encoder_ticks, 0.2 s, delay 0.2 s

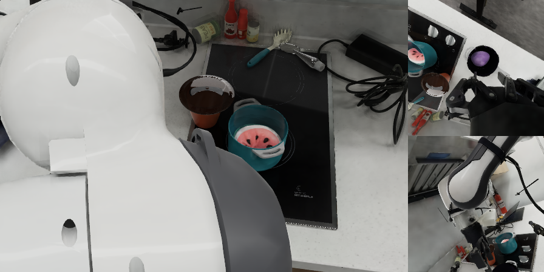R joints 8 21 12 -96 -4 116 -4, 616 212 131, -2 1 -100, -44 90 2, 64. Camera 77 -34 758, 64 10 -76, 14 -99 -1
2141,2291,2185,951,2006,3372,2003,64

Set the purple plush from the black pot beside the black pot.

2073,2256,2239,831,1980,3460,1519,64
